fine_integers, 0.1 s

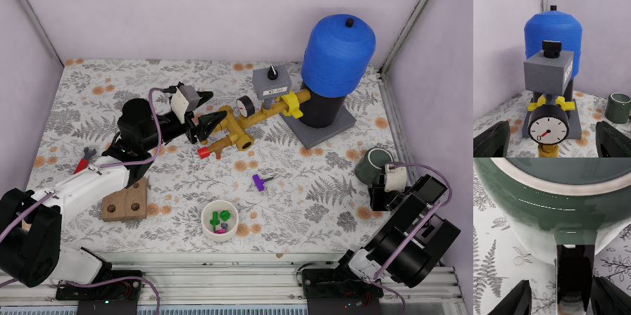R 258 -446 39, 70 1 -71, 3 -100 1, 39. L 342 22 308, 52 -85 1, -85 -52 1, 60. Camera -161 4 956, 49 -4 -87, -1 -100 4
25788,-44571,3918,-29038,-424,-11905,3861,34202,2172,30809,15869,-8871,16046,5957

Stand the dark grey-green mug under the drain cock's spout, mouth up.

25889,-44848,3925,-29153,-345,-11948,3488,34202,2172,30809,15886,-8877,16026,6029
